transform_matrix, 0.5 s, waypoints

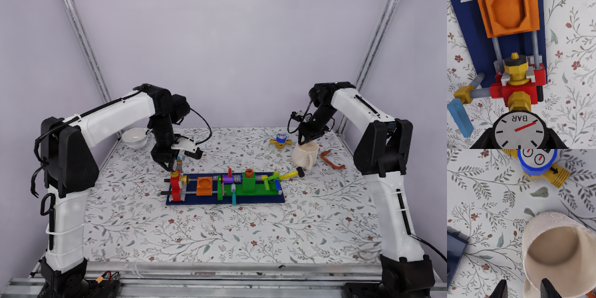R 508 -299 127, 19 20 -96, 50 -86 -8, 28. L 340 196 166, 1 0 -100, -99 13 -1, 44. Camera -173 6 660, 77 2 -64, 1 -100 -2
right matrix: 0.846 0.499 0.186 0.508 0.465 -0.862 0.200 -0.299 0.260 -0.083 -0.962 0.127; gripper: 0.028
left matrix: -0.126 -0.992 0.008 0.340 -0.992 0.126 -0.003 0.196 0.002 -0.008 -1.000 0.166; gripper: 0.044

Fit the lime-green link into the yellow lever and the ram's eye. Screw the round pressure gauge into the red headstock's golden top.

right matrix: 0.849 0.496 0.184 0.508 0.463 -0.865 0.195 -0.298 0.256 -0.080 -0.963 0.126; gripper: 0.029
left matrix: -0.822 -0.570 -0.006 0.342 -0.570 0.822 -0.005 0.195 0.008 0.000 -1.000 0.160; gripper: 0.038
